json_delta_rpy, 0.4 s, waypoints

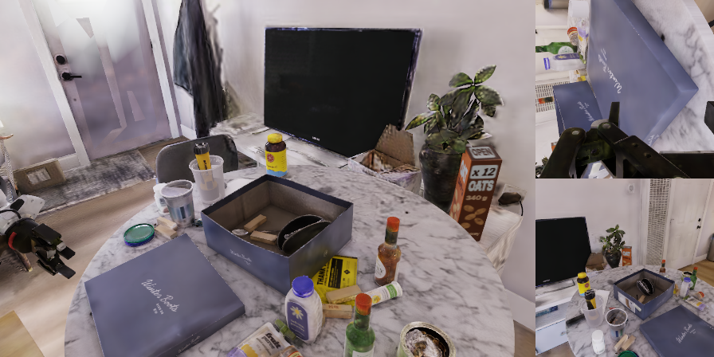R 270 331 69, 27 -86 -43, -13 41 -90, 78. Camera 147 -428 588, 66 58 -48, 63 -77 -7

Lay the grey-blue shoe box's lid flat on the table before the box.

{"arm": {"position": {"x": -3.7, "y": 10.6, "z": 22.9}, "rotation": {"roll": 0.1, "pitch": -0.3, "yaw": -0.5}, "grip": 1.00}}
